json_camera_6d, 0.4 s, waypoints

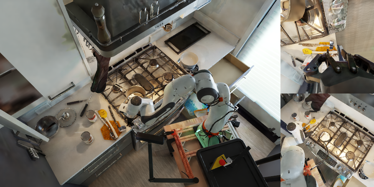R -106 221 1427, -24 51 83, 41 82 -39, 52. Camera 1531, 0 -48 -88
{"arm": {"position": [-0.106, 0.221, 1.427], "rotation": [0.878, -0.251, 0.407, 0.415, 0.824, -0.386], "gripper": 0.052}}

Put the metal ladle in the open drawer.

{"arm": {"position": [-0.146, 0.284, 1.520], "rotation": [0.882, -0.225, 0.413, 0.400, 0.822, -0.405], "gripper": 0.052}}
